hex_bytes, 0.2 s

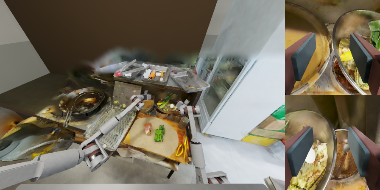R 345 575 596, 40 55 74, 72 31 -62, 43. L 79 576 700, 43 55 71, 90 -30 -31, 43. Base. Head 0 38. Camera 787, 0 62 78, 100 0 0

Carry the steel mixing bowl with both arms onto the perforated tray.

8008008008008008006F57CF83F96083B8277A5724800800800800800
